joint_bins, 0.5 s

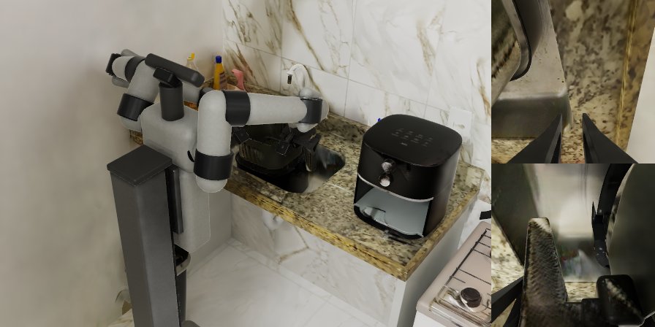R joints -75 20 -84 -71 -49 -29 -46, 533 -46 241, 36 -1 -93, 0 100 -1, 86. L joints -55 61 -74 -132 -30 58 -74, 372 185 249, 10 18 -98, -99 13 -7, 17. Camera -898 -983 1337, 63 53 -56, 64 -77 0

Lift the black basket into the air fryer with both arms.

130 123 131 135 126 126 128 127 121 117 117 127 121 141 123 49
